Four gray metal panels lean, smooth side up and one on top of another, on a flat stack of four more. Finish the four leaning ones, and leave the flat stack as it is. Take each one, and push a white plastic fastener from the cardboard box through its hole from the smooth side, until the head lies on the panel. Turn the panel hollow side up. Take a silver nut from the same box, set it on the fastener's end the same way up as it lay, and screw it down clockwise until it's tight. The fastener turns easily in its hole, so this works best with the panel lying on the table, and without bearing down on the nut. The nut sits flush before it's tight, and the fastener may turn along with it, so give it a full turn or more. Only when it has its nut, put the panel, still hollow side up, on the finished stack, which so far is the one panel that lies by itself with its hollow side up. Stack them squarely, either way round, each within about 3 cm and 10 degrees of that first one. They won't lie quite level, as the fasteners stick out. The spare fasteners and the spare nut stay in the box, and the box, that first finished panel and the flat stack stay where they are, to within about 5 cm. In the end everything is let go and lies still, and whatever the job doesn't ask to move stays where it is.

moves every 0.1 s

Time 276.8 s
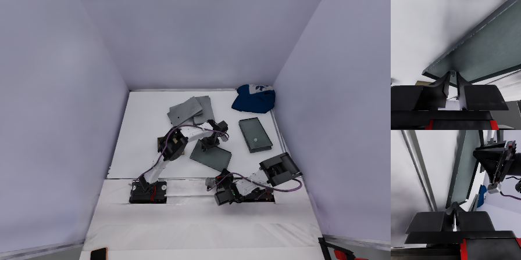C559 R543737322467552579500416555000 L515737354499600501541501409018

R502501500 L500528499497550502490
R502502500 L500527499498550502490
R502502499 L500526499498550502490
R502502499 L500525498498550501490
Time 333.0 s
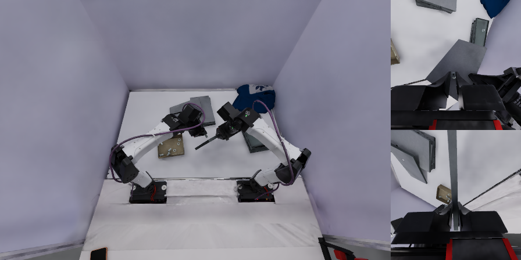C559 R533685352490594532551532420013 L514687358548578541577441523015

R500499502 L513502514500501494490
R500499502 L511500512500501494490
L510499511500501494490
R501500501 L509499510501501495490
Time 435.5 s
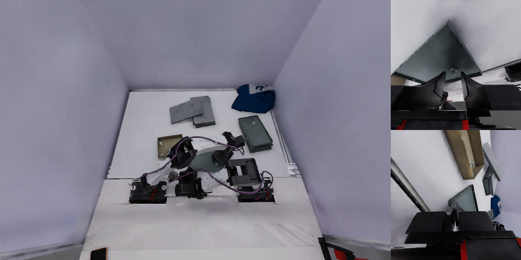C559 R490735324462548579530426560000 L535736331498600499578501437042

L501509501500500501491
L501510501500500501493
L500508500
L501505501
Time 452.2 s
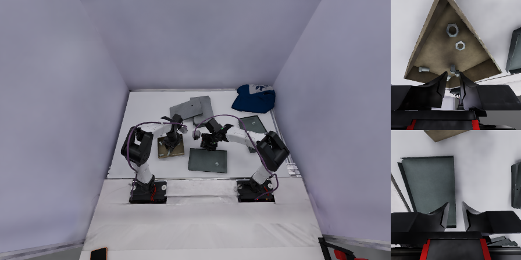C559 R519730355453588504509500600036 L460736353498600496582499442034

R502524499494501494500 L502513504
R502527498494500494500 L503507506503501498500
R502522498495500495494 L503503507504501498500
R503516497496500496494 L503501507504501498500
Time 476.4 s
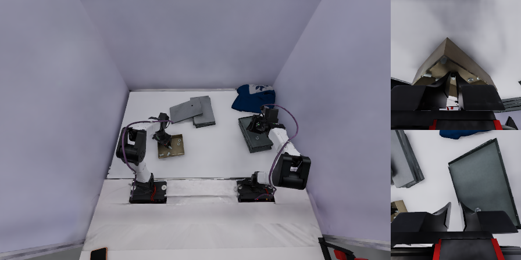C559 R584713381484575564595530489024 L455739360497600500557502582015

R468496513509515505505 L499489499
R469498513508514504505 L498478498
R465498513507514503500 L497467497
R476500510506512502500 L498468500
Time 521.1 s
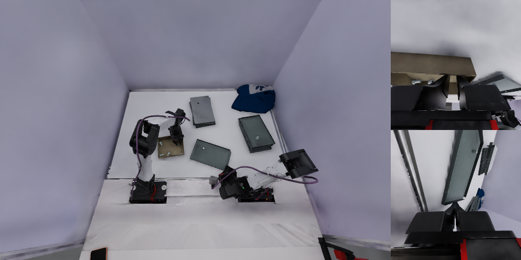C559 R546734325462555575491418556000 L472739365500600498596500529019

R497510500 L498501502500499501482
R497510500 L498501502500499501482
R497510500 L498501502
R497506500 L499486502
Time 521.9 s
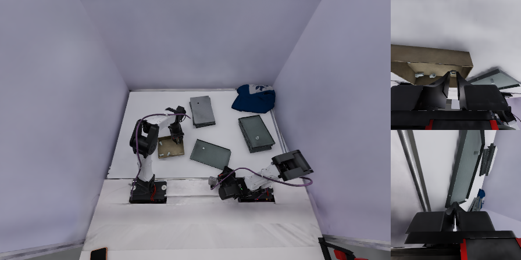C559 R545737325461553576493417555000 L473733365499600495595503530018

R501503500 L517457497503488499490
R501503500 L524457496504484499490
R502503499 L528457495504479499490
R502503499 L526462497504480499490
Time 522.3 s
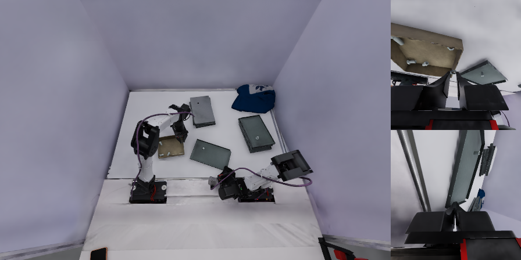C559 R545737325461553576493416555000 L480725363498600494591504542018

R502503499 L531467496505477499490
R502503499 L533474494504473499490
R502503499 L538479494504469499490
R502503499 L543483495505467499490
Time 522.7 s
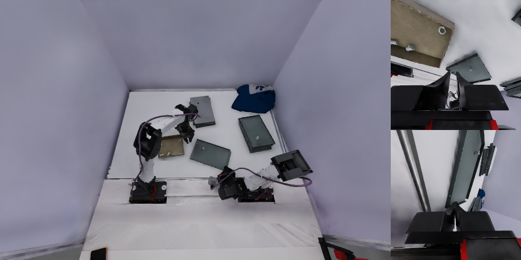C559 R545737325461552576494416555000 L491721360498600495580504560018

R502503499 L542494496504468499490
R502503499 L537503498503470499490
R502503499 L530509501502473499490
R502503499 L526509504503477499490
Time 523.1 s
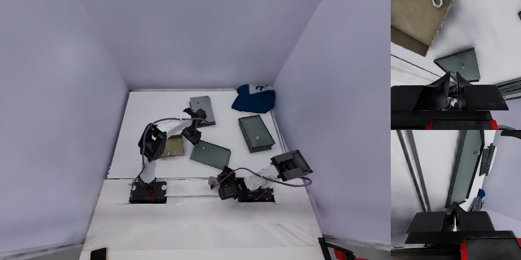C559 R545737325462552576494416555000 L501723357496600495564507577018

R502503499 L523507506504480498490
R502503499 L520505506504484497490
R502503499 L517504506504487497490
R502503499 L514503505504489498490
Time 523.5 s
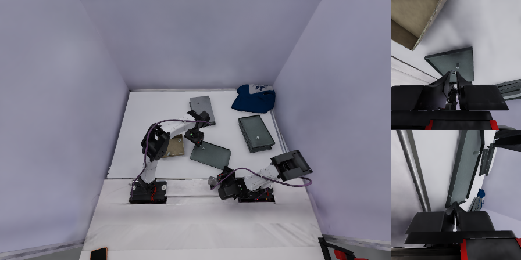C559 R545737325462552576494416554000 L506726357497600496553505585018

R502503499 L512503504503491498490
R502503499 L511504502503492498490
R502503499 L510504502502493499490
R502503499 L509504502502493499490
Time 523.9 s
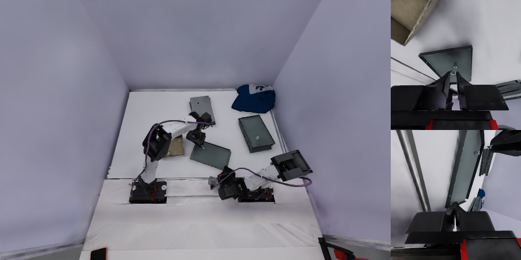C559 R545737325462552576494416554000 L509728356498600496547504588018

R502503499 L507502503502495499490
R502503499 L505500504502496498490
R502503499 L504497504503497498490
R502503499 L503497504503498498490
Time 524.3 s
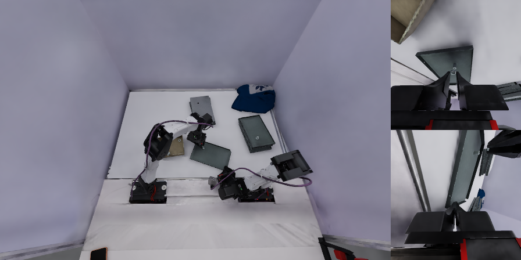C559 R545737325462552576494416554000 L510729356498600496545504589018

R502503499 L502497503502498499490
R502503499 L502497503
R502503499 L501497502
R502503499 L501497502
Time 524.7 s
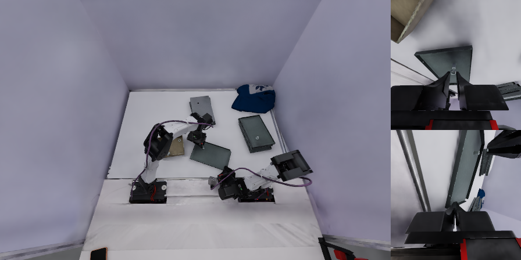C559 R545737325462552576494416554000 L510729357498600497544504590018

R502503499 L501497502
R502503499 L500497501
R502503499 L500497501
R502503499 L500497501
R502503499 L500497501
R502503499 L500497501
R502503499 L500497500
R502503499 L500497500
R502503499 L500497500
R502503499 L500497500
R502503499 L500497500
R502503499 L500497500
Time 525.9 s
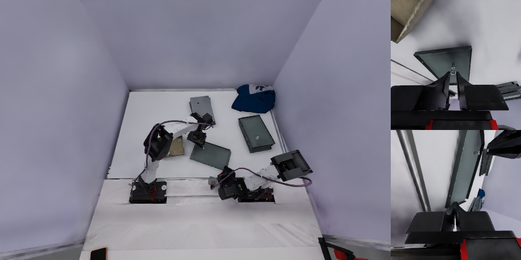C559 R545737325462552576494416554000 L510729357498600498544503590019

R502503499 L501498501
R502503499 L500499500
R502503499
R502503499
R502503499 L504502498501500499490
R502503499 L507503497502500498490
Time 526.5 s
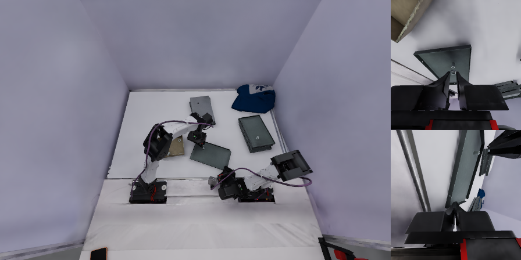C559 R545737325462552576494416554000 L511728357499600498544502590019

R502503499 L509504496503500497490
R502503499 L507504498502500497490
R502503499 L505506500
R502503499 L504508502
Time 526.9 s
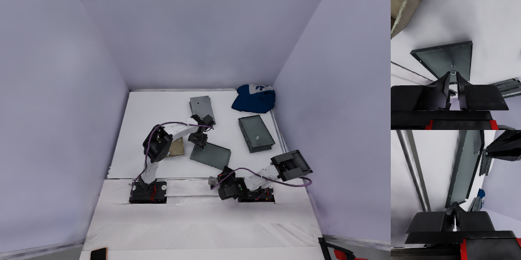C559 R545737325462552576494416554000 L512729356501600500545499589019

R502503499 L503510501
R502503499 L502510501
R502503499 L502508501
R502503499 L502507500
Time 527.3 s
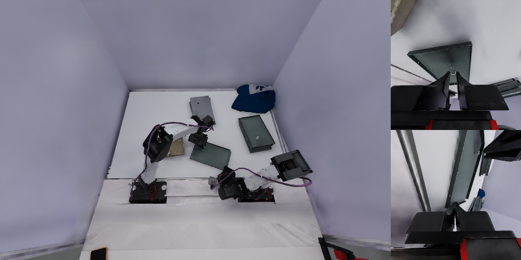C559 R545737325462552576494416554000 L513730356502600501545498589019

R502503499 L501506500
R502503499 L501506499
R502503499 L500506499
R502503499 L500506499
R502503499 L500506499
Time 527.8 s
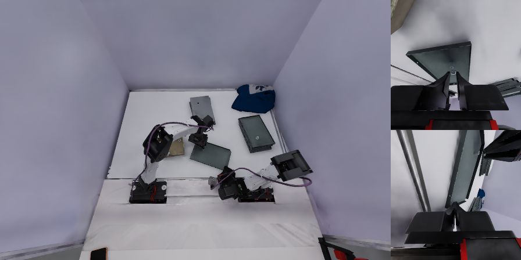C559 R545737325462552576494416554000 L513730356502600502544498590019

R502503499 L500506499
R502503499 L500505499
R502503499 L500505499
R502503499 L500504498
R502503499 L500504498
R502503499 L500504499
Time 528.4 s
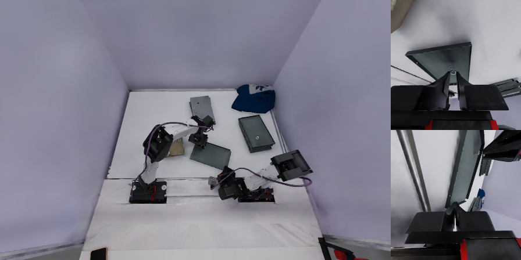C559 R545737325462552576494416554000 L513731356502600501544498590019

R502503499 L500503499
R502503499
R502503499
R502503499
R502503499
R502503499 L500502498
R502503499 L500505497499501501490
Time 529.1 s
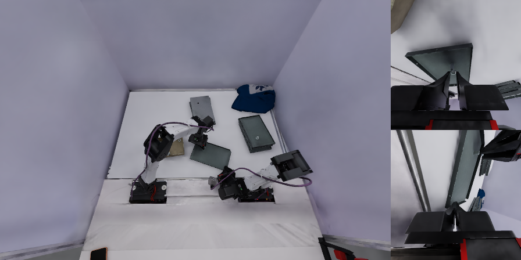C559 R545737325462552576494416554000 L513732356501600501544499590019

R502503499 L499506497
R502503499 L500504498
R502503499 L500502499
R502503499
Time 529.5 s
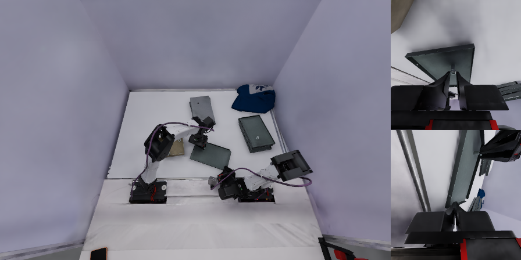C559 R545737325462552576494416554000 L513733356501600500544500590019

R502503499
R502503499 L500503499
R502503499 L500505499499500501490
R502503499 L500507499
R502503499 L499508499499500502490
R502503499 L500505500
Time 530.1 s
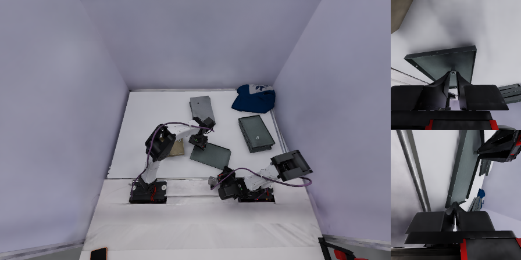C559 R545737325462552576494416554000 L513735355499600499545501589019

R502503499 L500502500
R502503499
R502503499
R502503499
R502503499
R502503499
R502503499
R502503499 L500501501
R502503499 L500504501
R502503499 L500507501
R502503499 L500510501
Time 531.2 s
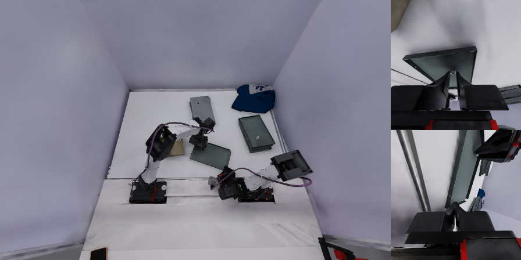C559 R545737325462552576494416554000 L513736355499600499545501590019

R502503499 L500511500500509500490
R502503499 L500510501500518500490
R502503499 L501508501500526500490
R502503499 L501507501499531500490
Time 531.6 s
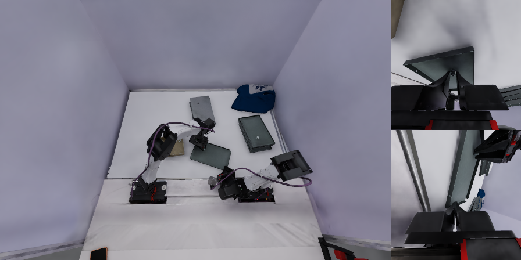C559 R545737325462552576494416554000 L513737355498600500556501583019

R502503499 L501506502499533500490
R502503499 L501505502499534500490
R502503499 L501505502499535500490
R502503499 L501504502499535499490
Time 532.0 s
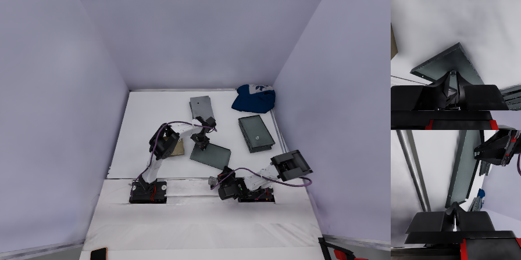C559 R545737325462552576494416554000 L513737355498600500578502563019

R502503499 L501503502499535499490
R502503499 L502503502499535499490
R502503499 L502502502499535499490
R502503499 L502502501499535499490
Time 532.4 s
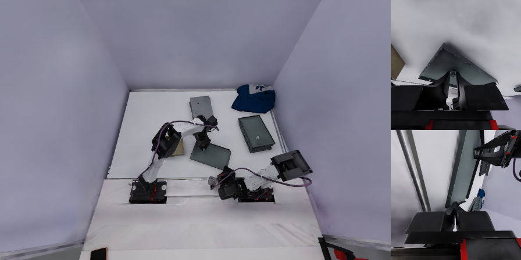C559 R545737325462552576494416554000 L513737356498600498593502537018

R502503499 L502502501500536499490
R502503499 L503501501500536499490
R502503499 L503501501500536500490
R502503499 L503501501500536500490
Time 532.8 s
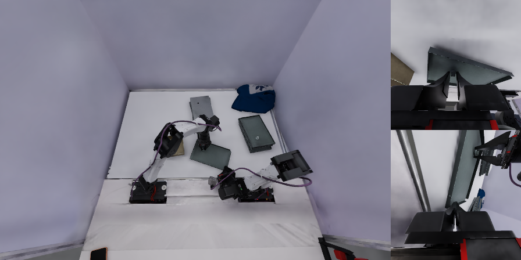C559 R545737325462552576494416554000 L514737356498600498600502507019

R502503499 L503501501500536499490
R502503499 L503501501500536499490
R502503499 L503502501500536499490
R502503499 L503502501500536499490
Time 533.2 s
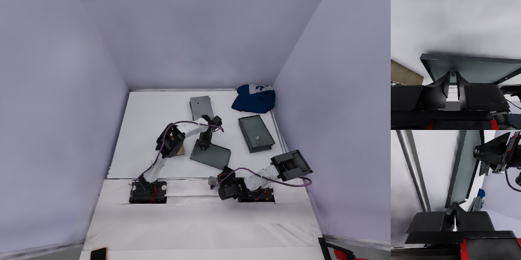C559 R545737325462552576494416554000 L514737356498600498597502476018

R502503499 L503502501500536499490
R502503499 L503502501500536499490
R502503499 L503502501500536500490
R502503499 L503501501500536500490
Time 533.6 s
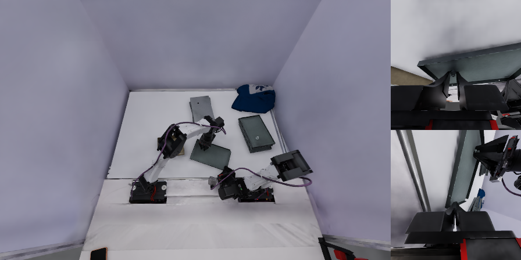C559 R545737325462552576494416555000 L514738355498600499585501448019

R502503499 L503501501500536499490
R502503499 L503500501500535499490
R502503499 L503500501500535499490
R502503499 L503501501500535499490
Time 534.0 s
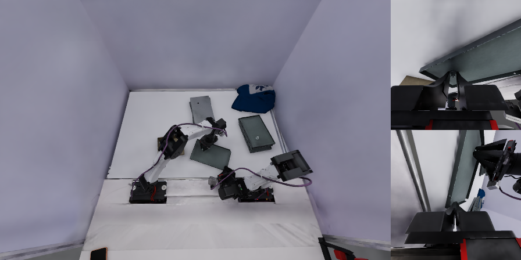C559 R545737325462552576494416555000 L514738355497600499565501424019

R502503499 L503501500499536499490
R502503499 L503502500499536499490
R502503499 L503503500499536499490
R502503499 L502503500499536499490
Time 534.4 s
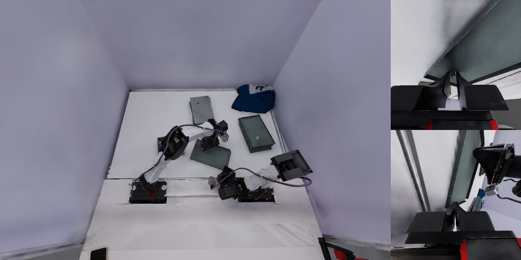C559 R545737325462552576494416555000 L514738355497600499539500408019

R502503499 L502505500499536499490
R502503499 L502505500500536499490
R502503499 L502505499500536498490
R502503499 L502503499499536498490
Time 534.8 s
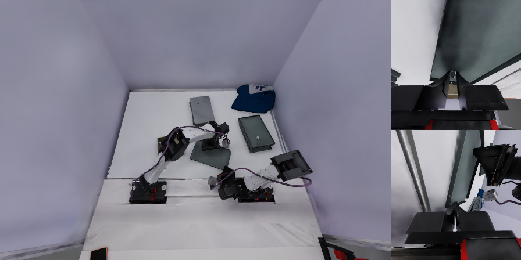C559 R545737325462552576494416554000 L514738355496600500509500400019

R502503499 L502503499499536498490
R502503499 L502503499498536498490
R502503499 L502502499499536498490
R502503499 L502501499498536498490
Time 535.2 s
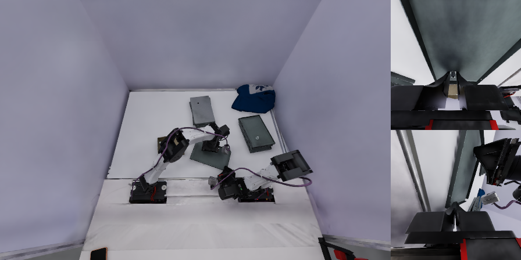C559 R545737325462552576494416554000 L514738354496600500478499402019

R502503499 L502501499498536498490
R502503499 L501499499498536498490
R502502499 L501498499498536498490
R502502500 L501498499498536498490
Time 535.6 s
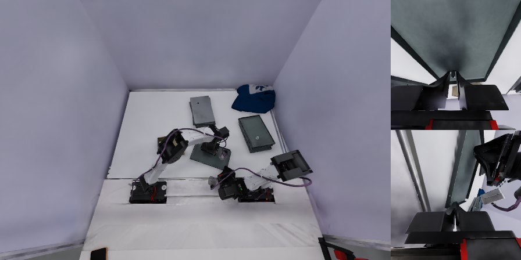C559 R545737325462552576494416555000 L514738354496600500450498413019

R502502500 L501497499498536498490
R502502500 L501497499499536498490
R502502499 L501496499499536498490
R502502499 L500498498499536498490
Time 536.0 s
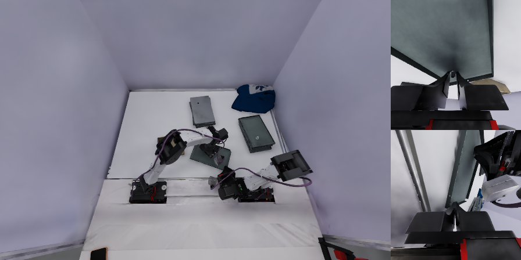C559 R545737325462552576494416555000 L514738354496600500426497433019

R502502500 L500497499498536498490
R502502500 L500499499498536498490
R502502500 L501498499498536498490
R502502499 L500497499498536498490
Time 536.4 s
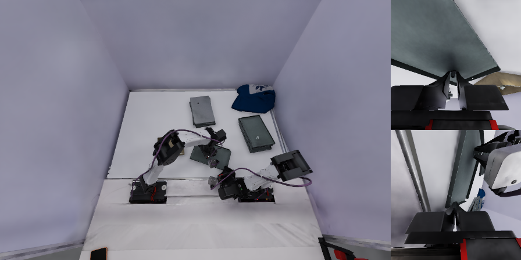C559 R545737325462552576494416555000 L514738354496600501409497459019

R502502499 L500496499498536498490
R502502500 L500496499498536498490
R502502500 L500496499498527498490
R502502500 L501495499498518498490
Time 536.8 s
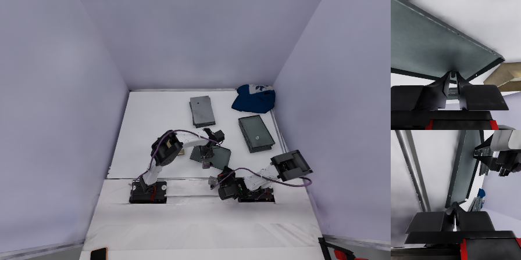C559 R545737325462552576494416555000 L513738354495600501401496485019

R502502499 L501494499498511497490
R502502499 L501494499498507497490
R502502500 L500500500500500500490
R502502500 L500500500500500500490
